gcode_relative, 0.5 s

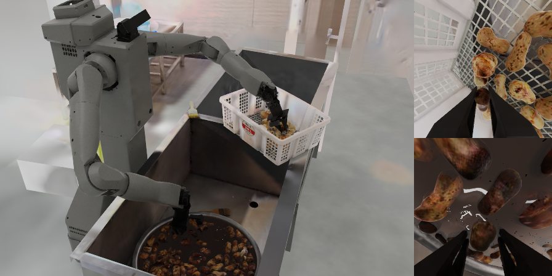R 406 -252 -281, -6 -1 -100, 23 -97 0, 48. L 762 259 46, 43 -1 -90, -90 -5 -43, 22. Camera 968 -1457 1149, -28 78 -56, 94 34 0

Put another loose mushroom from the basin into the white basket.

T1 G91 G1 X0.4 Y2.2 Z-0.2 A0.1 B0.0 C0.2 S47.7
T2 G91 G1 X0.7 Y0.2 Z0.4 A0.1 B-0.1 C0.1 S21.3
